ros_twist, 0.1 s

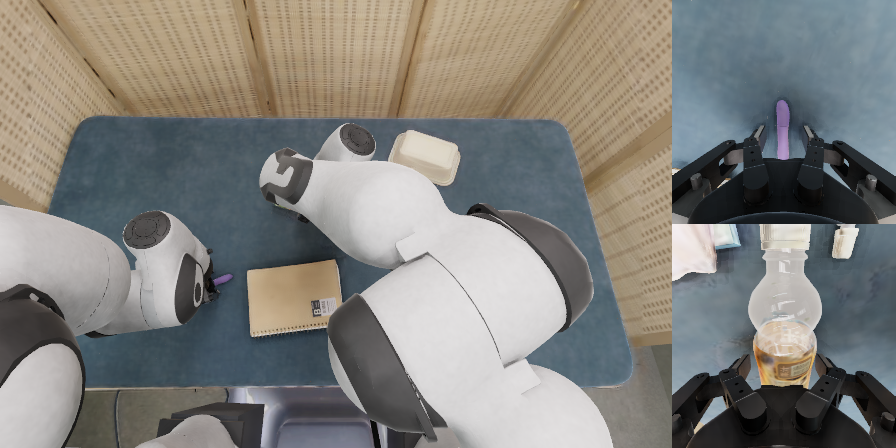R 561 70 28, 8 33 -94, -97 23 0, 82. L 346 281 17, -1 1 -100, 90 43 0, 46. Camera 157 -7 857, 38 0 -92, 4 -100 2

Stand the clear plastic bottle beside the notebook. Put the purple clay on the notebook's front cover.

right_twist: {linear: {x: -0.001, y: -0.003, z: 0.001}, angular: {x: 0.00, y: 0.00, z: 0.00}}
right_gripper: {position: 0.082}
left_twist: {linear: {x: 0.000, y: 0.000, z: 0.000}, angular: {x: 0.00, y: 0.00, z: 0.00}}
left_gripper: {position: 0.046}
